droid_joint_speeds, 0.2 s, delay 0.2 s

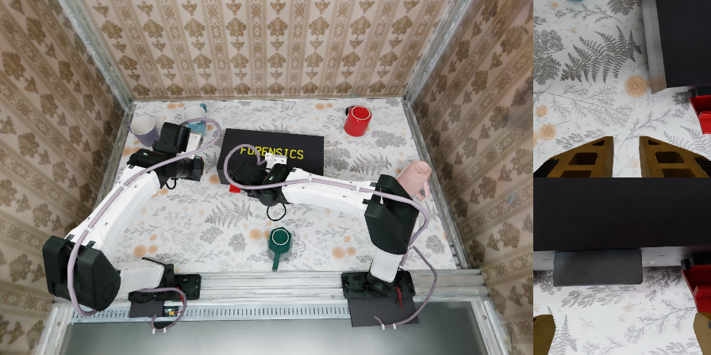R joints 58 104 79 -51 32 65, 265 -12 119, 56 -8 -83, -14 -99 0, 87. L joints -20 72 60 -46 -4 -4, 306 221 172, 52 -9 -85, -20 -98 -1, 14. Camera -159 8 901, 51 0 -86, -1 -100 -1

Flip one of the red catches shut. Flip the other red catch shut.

[-0.09, -0.23, -0.28, -0.12, -0.32, 0.11, 0.32, -0.62, -0.13, -0.51, 0.37, -0.43, -0.50, 0.93]
